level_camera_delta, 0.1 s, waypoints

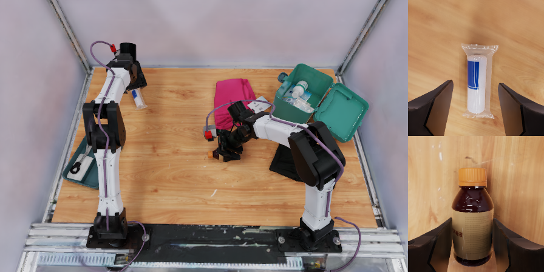R 66 955 474, -60 79 -5, -6 2 100, 45. L -303 909 757, -23 81 54, 92 0 39, 57. Camera 979, -1 87 50, 100 1 0

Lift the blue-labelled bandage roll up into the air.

R523447503505519499455 L504523498500500500501
